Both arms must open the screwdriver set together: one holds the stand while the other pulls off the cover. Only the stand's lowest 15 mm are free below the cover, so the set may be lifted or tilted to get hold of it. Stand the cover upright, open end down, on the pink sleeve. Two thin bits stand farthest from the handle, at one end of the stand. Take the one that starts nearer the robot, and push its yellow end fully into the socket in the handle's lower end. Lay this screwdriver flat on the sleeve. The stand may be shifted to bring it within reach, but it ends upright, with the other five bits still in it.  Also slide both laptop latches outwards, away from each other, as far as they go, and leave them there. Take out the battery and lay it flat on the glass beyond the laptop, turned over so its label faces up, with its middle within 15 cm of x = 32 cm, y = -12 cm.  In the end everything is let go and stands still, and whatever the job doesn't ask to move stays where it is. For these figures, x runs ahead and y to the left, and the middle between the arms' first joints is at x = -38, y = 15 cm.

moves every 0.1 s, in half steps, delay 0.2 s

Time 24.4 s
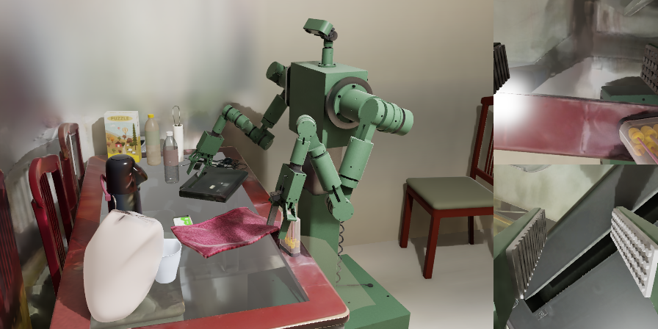C520 R435705780454589504578539549047e507668830 L521683591474596491467500595085e575666604

R498498500473520487500
R500498500473520487500
R500498500473518487500
R498498500473518487500
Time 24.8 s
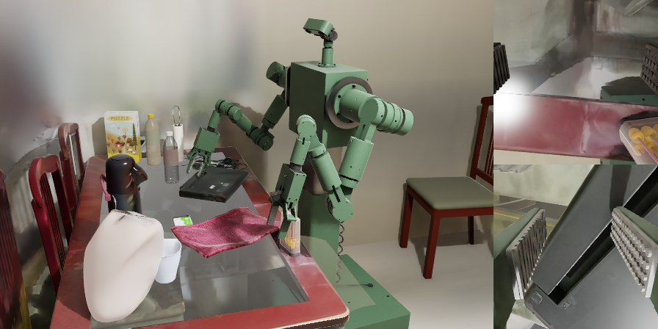C520 R435704780462592491588539528047e508669830 L521683591474596491467500595085e575666604

R498498500473520487500
R500498500473520487500
R500498500473520487500
R498498500471520486500
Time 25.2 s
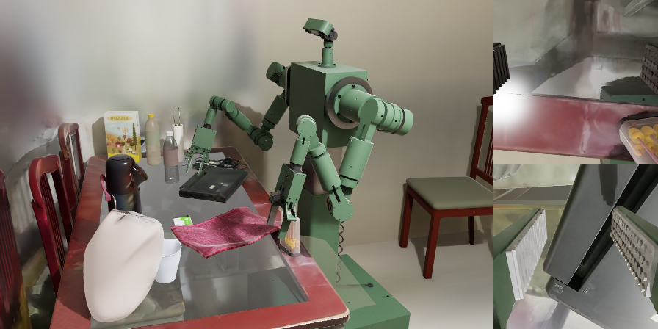C520 R434704780469592477594533507047e510671830 L521683591474596491467500595085e575666604

R498498500471518486500
R500498502473518487500
R500498500473520487500
R498498500473520487500
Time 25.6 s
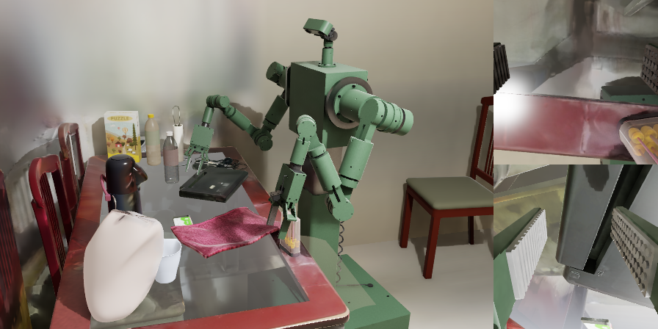C520 R434703780474588461597523487047e513672830 L521683591474596491467500595085e575666604

R498498500473518487500
R500500500484510493500
hold
hold
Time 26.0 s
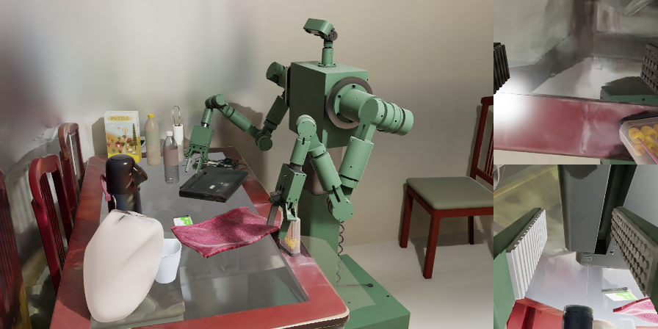C520 R434702780476582447595510471047e516674829 L521683591474596491467500595085e575666604

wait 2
R500512500
R502524500
R504524500
R502522500
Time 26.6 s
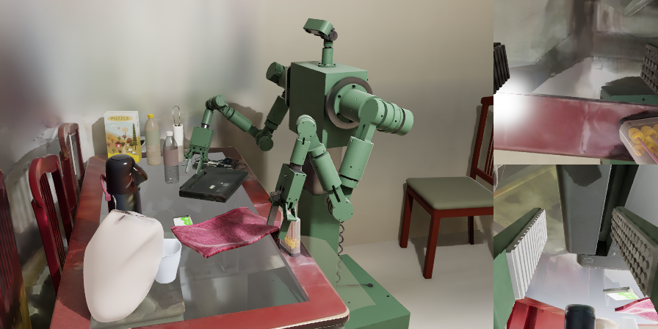C520 R434704780476581447595509471047e517674829 L521683591474596491467500595085e575666604

R500524500
R500524500
R502524500
R502520500
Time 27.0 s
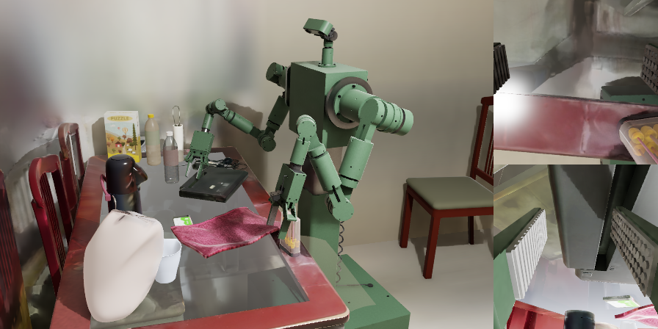C520 R434709780476581447595509471047e520675829 L521683591474596491467500595085e575666604

R502514500
R502506500
hold
R500500500500500500460
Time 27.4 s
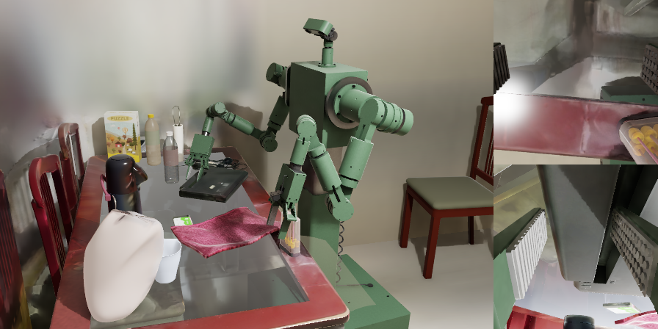C520 R434713780476581447595509471047e522675829 L521683591474596491467500595085e575666604

R500500500500500500460
R500500500500500500461
R500500500500500500461
R500500500500500500461
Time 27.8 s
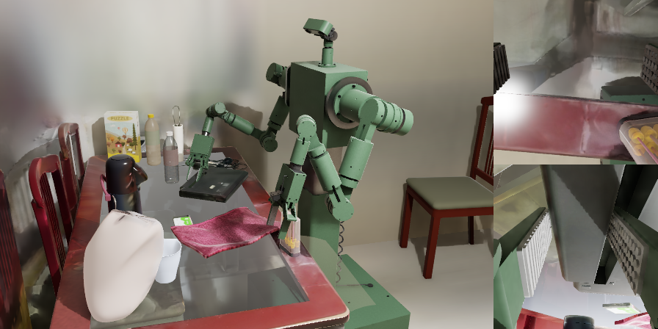C520 R434713780476581447595509471040e522675829 L521683591474596491467500595085e575666604

R496498500
R494496502
R490490503
R488484503
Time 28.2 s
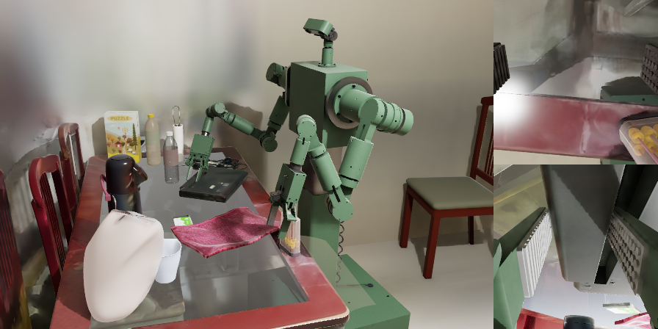C520 R434713780476581447595509471040e521675829 L521683591474596491467500595085e575666604

R492478502
R496474502
R496472502
R498472500
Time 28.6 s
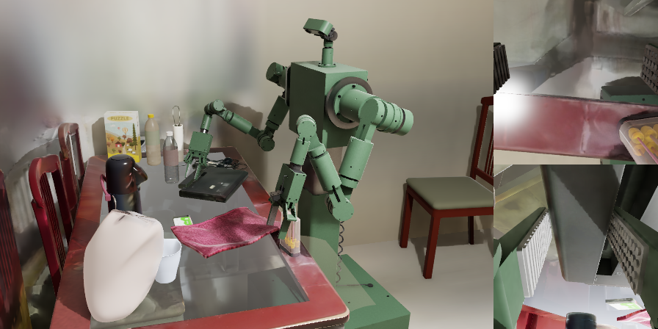C520 R432709781476581447595509471040e518674829 L521683591474596491467500595085e575666604

R498472500
R496482500
R498492500
hold
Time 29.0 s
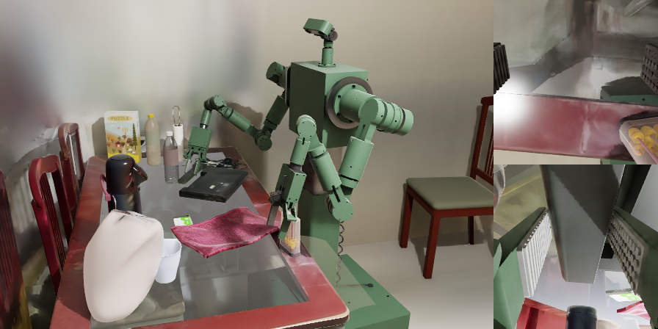C520 R432704781476581447595509471040e515673829 L521683591474596491467500595085e575666604

hold
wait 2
R497492478498496502490e494498498
R494472420494488508490e483494489
R500446352487476513490e471490478
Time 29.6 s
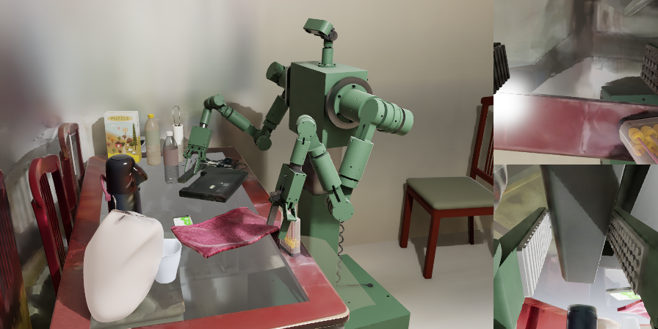C520 R432703780476581446595509471040e514673829 L521683591474596491467500595085e575666604

R521428299481466515490e461484472
R548418270477460515490e458480466
R583418268475456513490e458478462
R607426289477458509490e462476462
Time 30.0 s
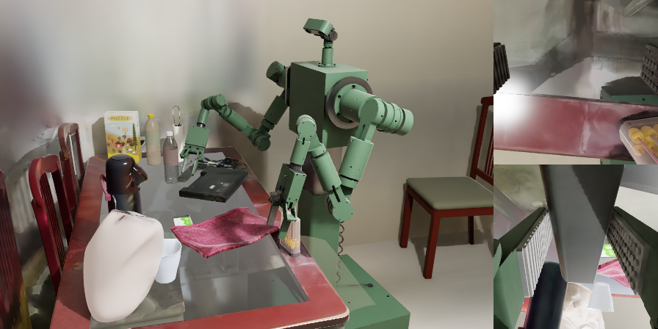C520 R434690744481572433598516489040e508670824 L521683591474596491467500595085e575666604

R615446330484466503490e466478466
R599462377490474499490e473482473
R564478431494482500490e483488481
R521492477498494502490e496496496
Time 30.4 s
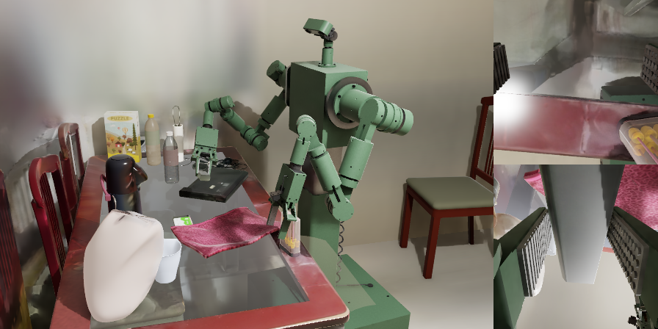C520 R457676702499560420597521514040e501666817 L521683591474596491467500595085e575666604

R504500496
hold
hold
hold
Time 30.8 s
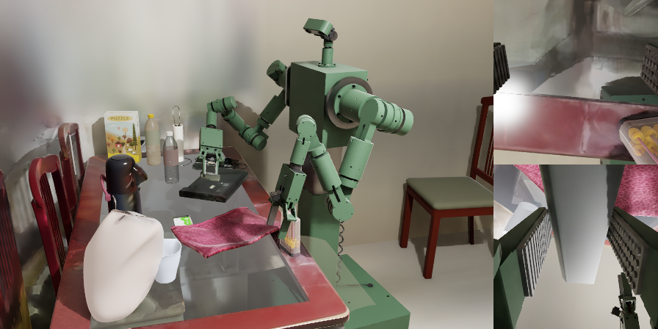C520 R462674696503558419596522519040e499665815 L521683591474596491467500595085e575665604

L492500502e496498498
L471498510506498500500e484488491
L447494521516494499500e471476484
L428490530522490497500e459464478
L416482542530486498500e453456475
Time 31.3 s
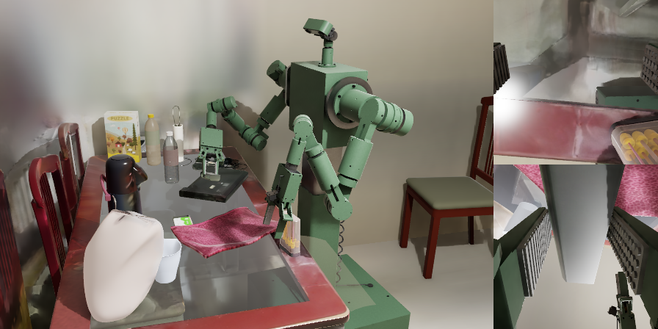C520 R462674696503558419596522519040e499665815 L516683593474596495466496594085e573663603

L411474551538484496500e449448473
L413462561544482494500e449440471
L418446566546478492500e451438471
L428434570549478491500e455436476
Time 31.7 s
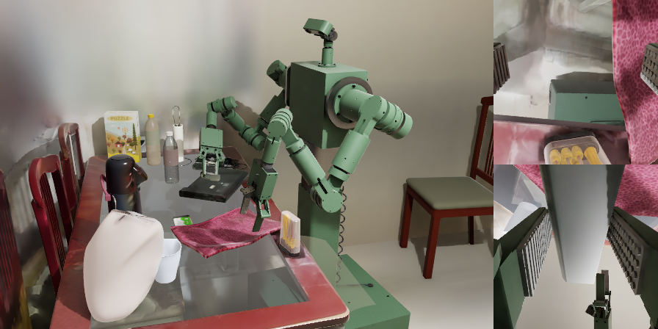C520 R462674696503558419596522519040e499665815 L498678604476596518456473585085e563654598

L438426567547480490500e463440478
L451426555543482490500e471448482
L464438540534486492500e479460487
L479462523518492495500e488476493
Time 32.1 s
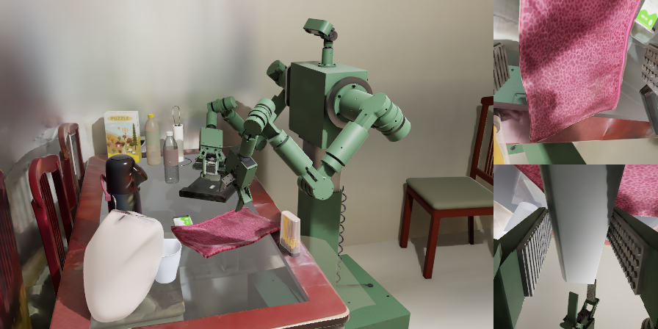C520 R462674696503558419596522519040e499665815 L484664619478585547440450563085e555641593

L494484508506498498500e496490498
hold
hold
hold
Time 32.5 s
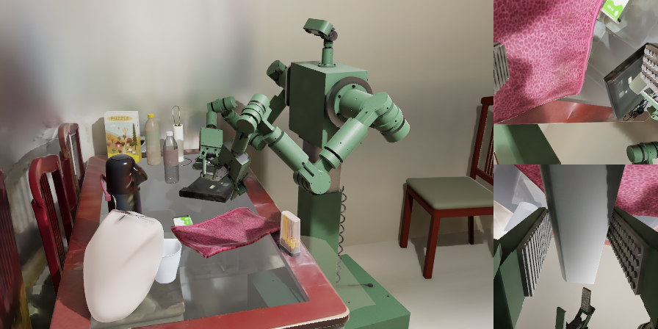C520 R462674696503558419596522519040e499665815 L480658623478579557436445553085e552637591

hold
L495506516506498498500e500506504
L481518559519490491500e503520514
L470534609535482480500e509534527
L466542646550476471500e514548537
L465540668558470461500e520556545
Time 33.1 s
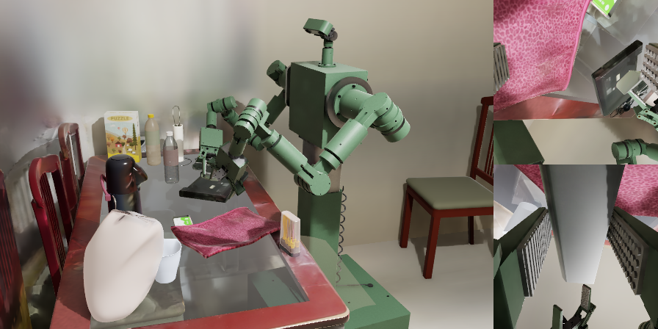C520 R462674696503558419596522519040e499665815 L476660632478574564430443543085e553640594

L469536673561466453500e523558549
L476530655559468449500e527556550
L479524631553472451500e526546545
L485518597540478460500e522536535
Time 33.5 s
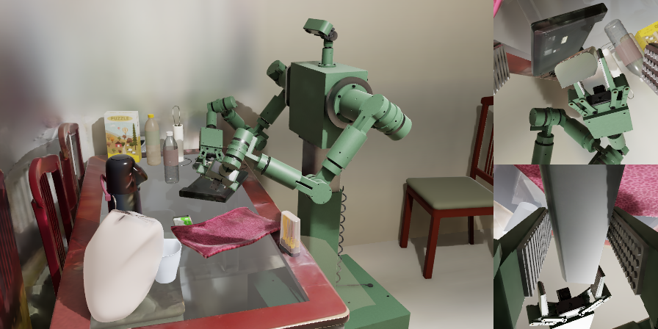C520 R462674696503558419596522519040e499665815 L468667668478547586409458500085e557650602

L493510554523486475500e517522521
L499504520509494490500e508510508
L502502504
hold
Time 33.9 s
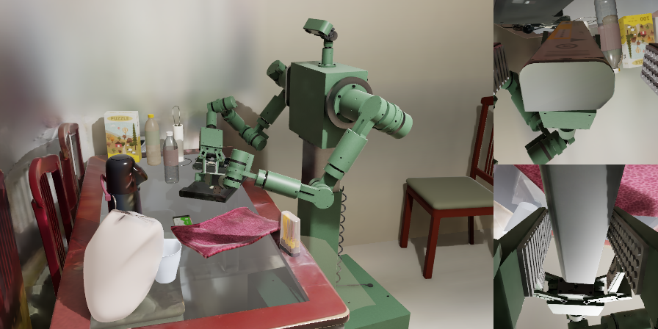C520 R462674696503558419596522519040e499665815 L465670685475530592404484479085e560657609

hold
hold
L502500498500500498466
L502502498500498494466
L502502498500498494474
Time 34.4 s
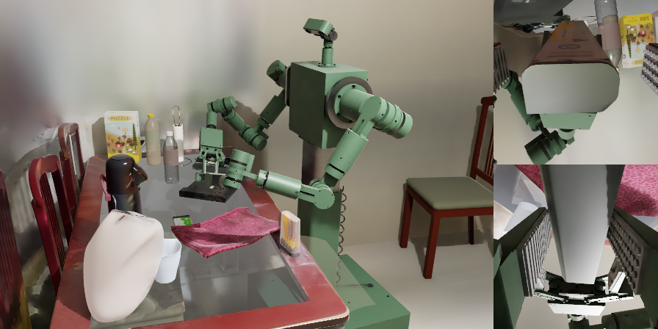C520 R462674696503558419596522519040e499665815 L465670685475530592403485479081e561657609

L504500498500500496493
L502500498500500498460
L500500498500500500460
L500500500500500500462
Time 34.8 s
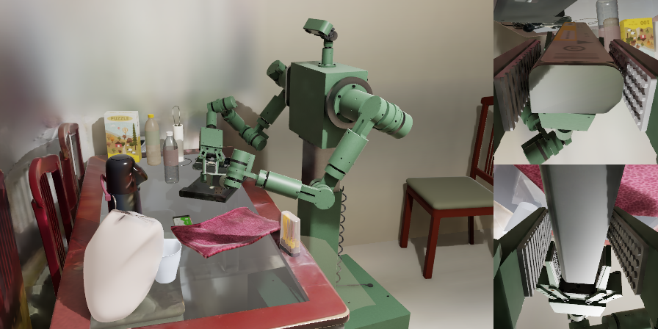C520 R462674696503558419596522519040e499665815 L466670685475530592403488478043e561657609

L500500500500500500462
L500500500500500500462
R500500500500500500525
R500500500500500500525
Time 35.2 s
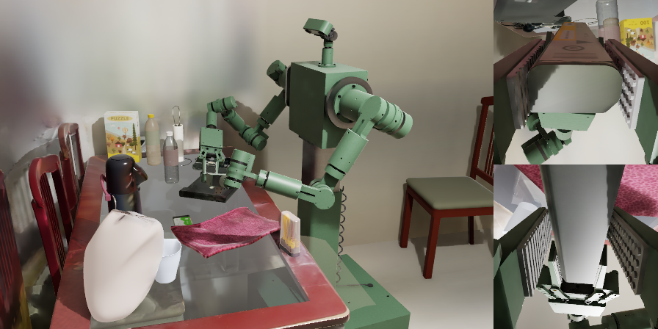C520 R462674696503558419596522519040e499665815 L466670685475530592403488478039e561657609

R500500500500500500524
R500500500500500500510
hold
hold
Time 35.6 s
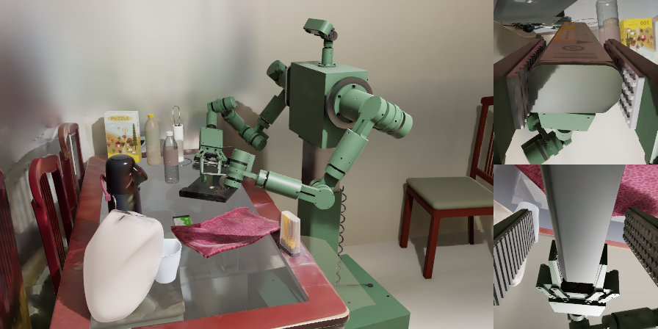C520 R462674696503558419596522519063e499665815 L466670685475531592403488478039e561657609

hold
R500500500498498498500 L500500500490514542490
R500500500498498496500 L500500500478528583490
R498500500498498494500 L500500500475530591490
R500498500496498494500 L500500500475530591490
R500498500496498494500 L500500500475530591490
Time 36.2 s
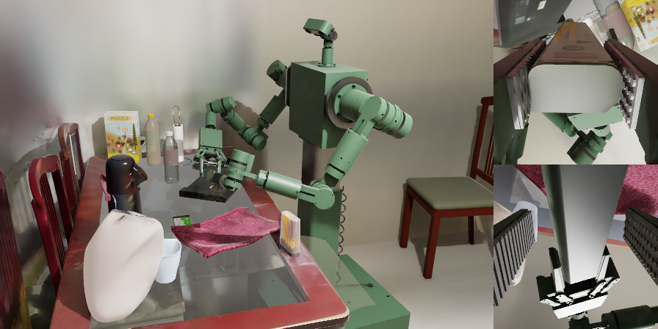C520 R462674696504558418596520519063e499665815 L466671685475531592415448495039e561657608

R500500500498498494500 L500498500475530591490
R500500500498498496500 L500498498477530591490
R502500500496496496500 L500500500477530591490
R502500500496496494500 L500500500475528591490
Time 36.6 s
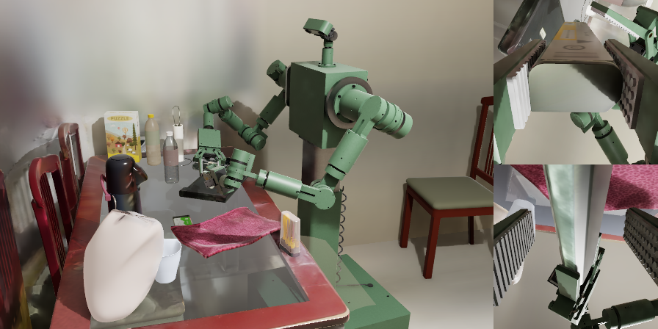C520 R462674696507556418597517520063e498664815 L466671685475531592473407524039e561657608

R500498500496498494500 L500500500475530591490
R500498500496498496500 L500502500475530589490
R500500500496498496500 L500500500475530589490
L500500500475530591490
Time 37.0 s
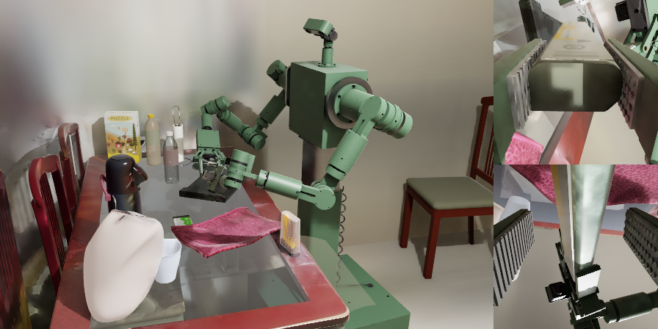C520 R462674696511554416597514521063e498664815 L466671685475530592547420539039e561657607

L500498500477530591490
L500500500477530591490
L500500498475528589490
L500500500485516549490
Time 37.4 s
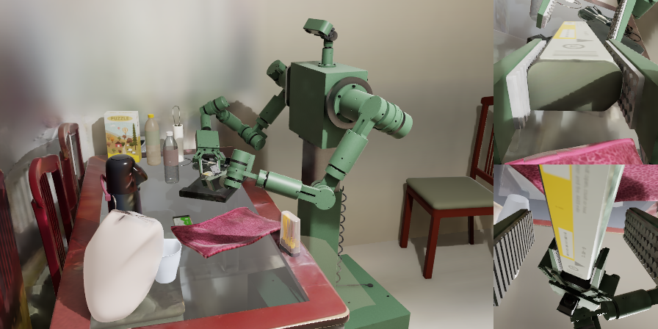C520 R462674696512553416597513522063e498664815 L466671685475530592593481531039e561657607

L500500500498504508490
hold
hold
hold
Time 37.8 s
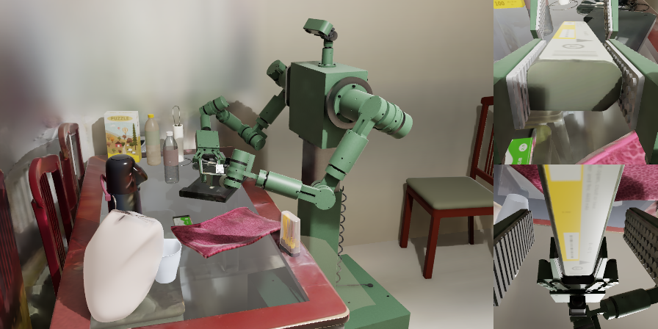C520 R463674696512553416597513522063e498664815 L466671685476531592597512522039e561657607

hold
R500500500500500498485
R500500502500500498485
R500500500500500500460
R500500500500500500460
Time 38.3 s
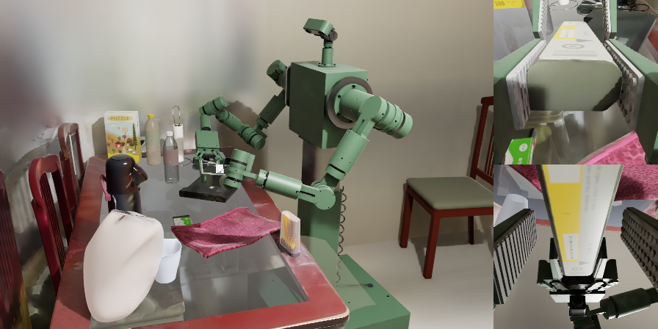C520 R462674696512553416597512522052e498664815 L466671685476531592597512522039e561657607

R500500500500500500462
R500500500500500500462
R500500500500500500462
hold
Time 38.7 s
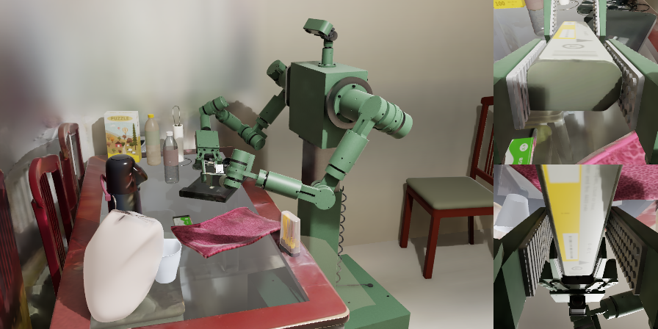C520 R462674696512553416597512522039e498664815 L466670685475531592597512522039e561657607

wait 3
L500500500500500500518
L500500500500500500518
L500500500500500500517
L500502500500500500509
hold
hold
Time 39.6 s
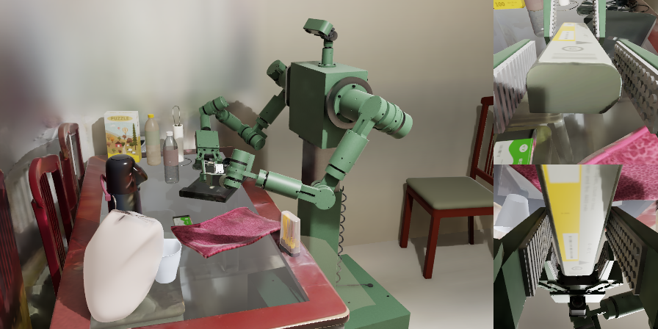C520 R462674696512553416597512522039e498664815 L466670685475530592597512522053e561657607

hold
L502488502500500500532
L502476502500500500532
L502474502500500500524
L502474502500500500508
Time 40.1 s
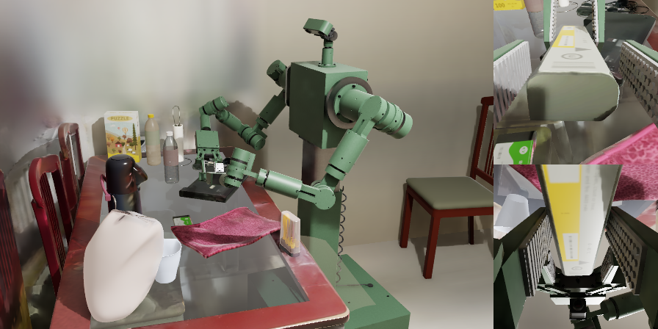C520 R462674696512553416597512522039e498664815 L466668685476530592597512522069e561656606

L502474502
L502474502
L502486502
hold
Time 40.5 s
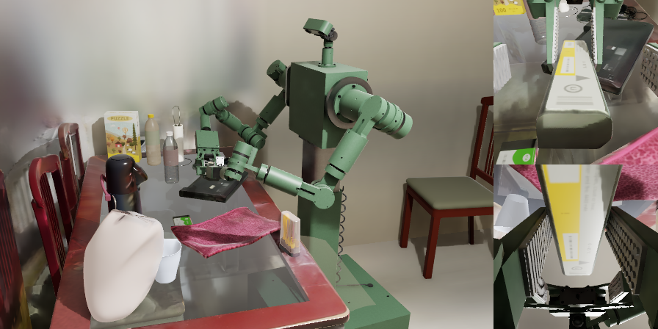C520 R462674696512553416597512522039e498664815 L467663686476530592597512522083e560656606

hold
hold
R492506502502504498490e500500500
R472520502506512494490e496498498
R444540503513524489490e492494498
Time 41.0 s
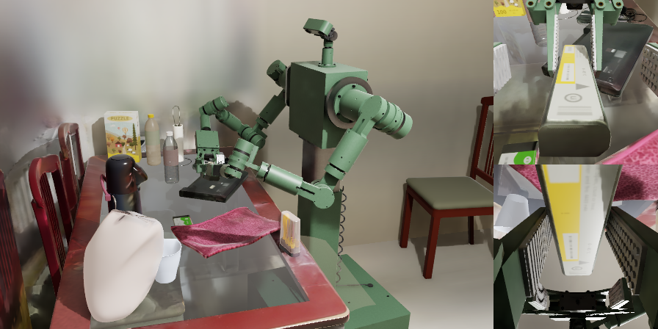C520 R462674696512553416597512521039e498664815 L467662686476530592597512522083e560655606

R419558508517534485490e488492495
R401570517519540485490e486490495
R386576528521548485490e484488495
R378576539521552487490e484488495
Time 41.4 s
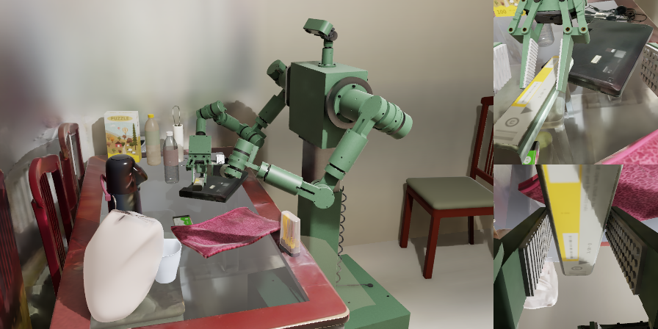C520 R448684698500561421600501501039e496663815 L467662686476530592597512522083e560655606

R371574549519554489490e482486495
R373566557516554493490e484486495
R380556564514552497490e484486495
R390546564510546501490e486488495
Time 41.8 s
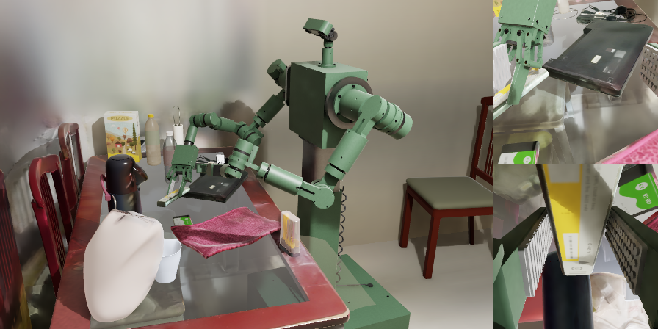C520 R420701707476572435592494460039e493660813 L467662686476530592597512522083e560655606

R403534561508540502490e488488495
R423522554506534502490e488488495
R446512539504524502490e492492498
R467506522504512502490e494494498
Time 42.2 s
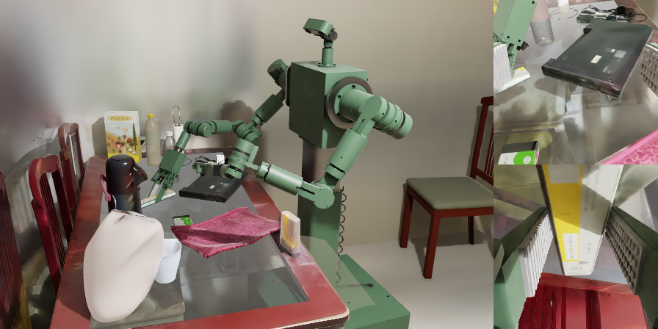C520 R398710720457576452573498432039e490658812 L467662686476530592597512522083e560655606

R488502507e498498500
hold
hold
hold
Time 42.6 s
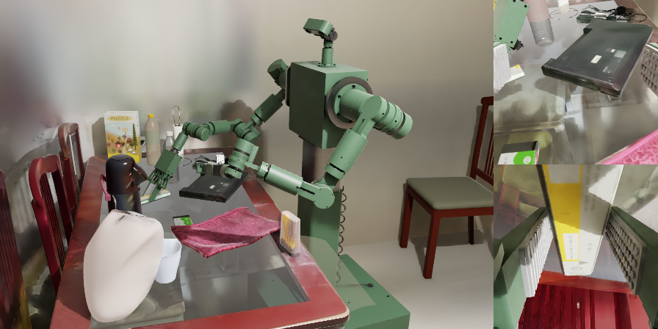C520 R392711725453577457567500426039e489656812 L467662686476530592597512522083e560655606

hold
R500508500
R500516500
R500514500
R500510500
R502508500
R502506502
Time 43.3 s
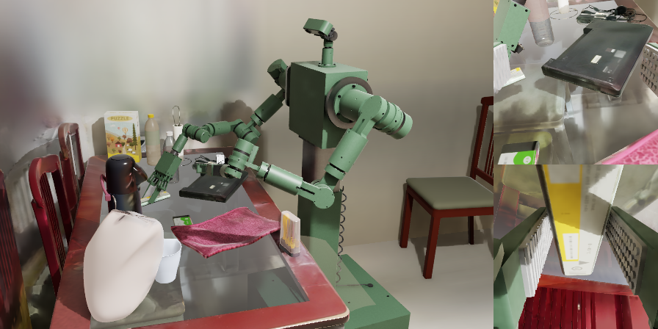C520 R392713724452577457567500426039e489657812 L467662686476530592597512522083e560655606

R500504500500500500520
R500502500500500500520
R500500500500500500519
R500500500500500500509
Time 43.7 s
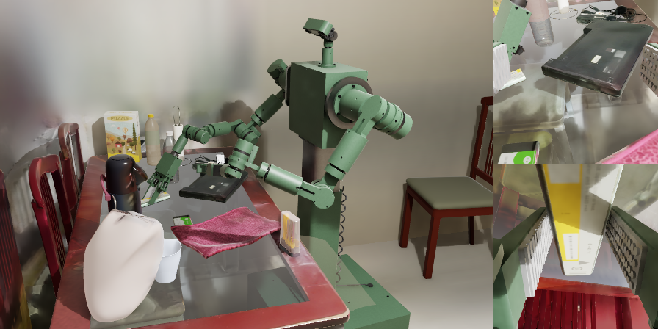C520 R392714724452577457567500426044e489657812 L467662686476530592597512522083e560655606

hold
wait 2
R500488500
R500476500
R500478500
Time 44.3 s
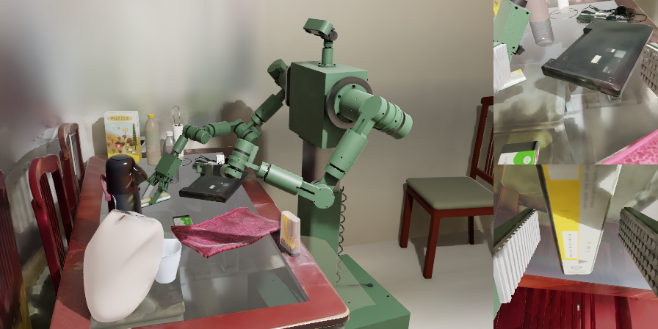C520 R392714724452577457567500426056e489657812 L467662686476530592597512522083e560655606

R500478500
R498474500
R498472500
R500470500
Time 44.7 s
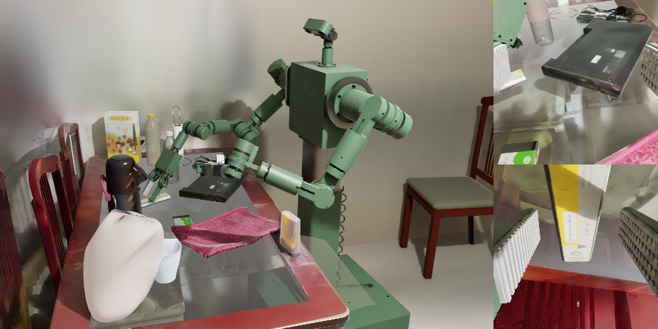C520 R392709725452577457567500426056e488656812 L467662686476530592597512522083e560655606

R500470500
R498472500
R498476498
R500488498
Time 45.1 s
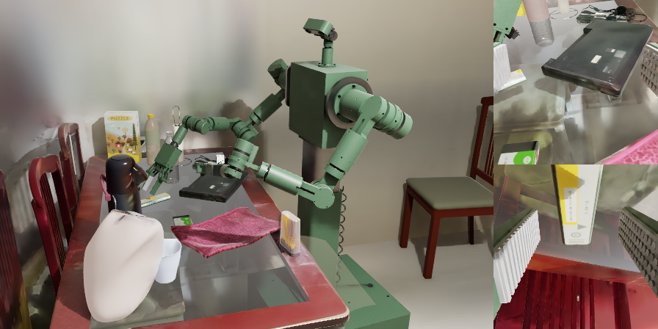C520 R392703725452577457567500426056e487655812 L467662686476530592597512522083e560655606

hold
hold
hold
L505500490502498500500e508506496
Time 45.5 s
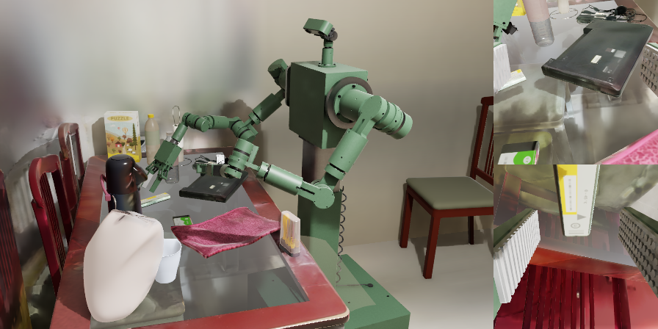C520 R392701724452577457567500426056e486654812 L467662686476530592597512522083e561656605

L516498463504494496500e525516487
L532498426506490492500e545526478
L550500395509486490500e568534470
L573504370507484490500e588536463
L594508361503482490500e602534459
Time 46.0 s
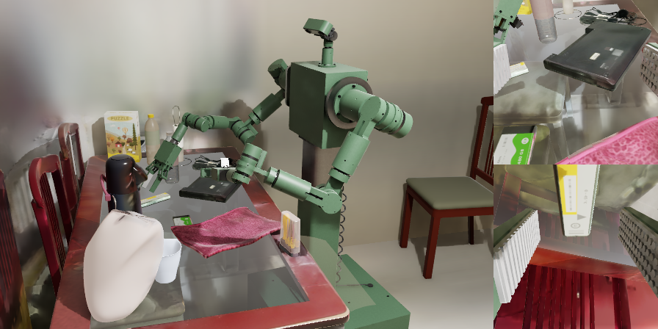C520 R392701724452577457567500426056e486654812 L472661674471528592596507528083e568660602

L614512356497482490500e614528458
L633516367487484489500e618516458
L645520382479486487500e620506460
L647522402473488487500e614496466
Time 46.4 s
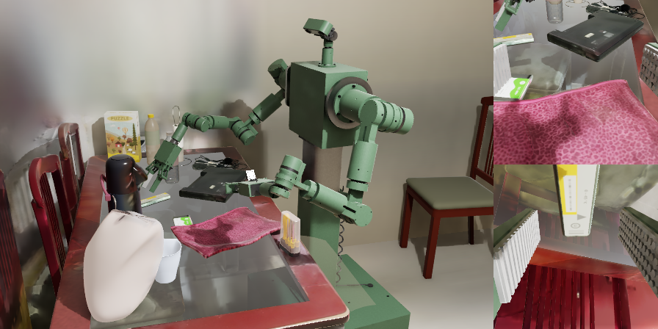C520 R392701724452577457567500426056e486654812 L495662644462531587592500540083e590666594

L642522424471492486500e604488472
L627524443471496484500e588482473
L606522458473498487500e569480480
L582516472477498489500e553484485
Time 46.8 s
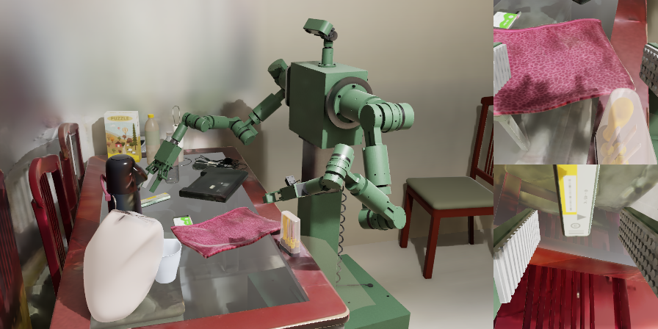C520 R392701724452577457567500426056e486654812 L526667625461551576589499546083e613665587

L547510485486498493500e528490492
L516504495e510496497
hold
hold
